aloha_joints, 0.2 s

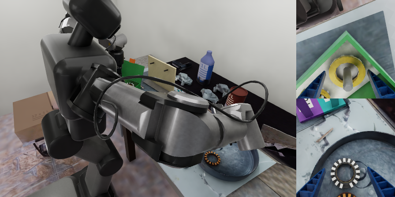R joints -49 -103 65 -91 36 -49 9, 378 -369 64, 29 50 -81, 87 -50 0, 75. L joints -63 87 -65 -136 -94 -77 44, 236 260 29, -8 3 -100, 33 95 0, 73. Camera -111 -650 659, 42 67 -62, 84 -54 0
[-1.096, 1.522, -1.142, -2.374, -1.646, -1.352, 0.760, 0.72, -0.854, -1.792, 1.142, -1.585, 0.630, -0.859, 0.158, 0.74]

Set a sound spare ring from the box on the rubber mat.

[-1.088, 1.514, -1.160, -2.368, -1.667, -1.340, 0.755, 0.70, -0.854, -1.792, 1.142, -1.585, 0.630, -0.859, 0.158, 0.75]
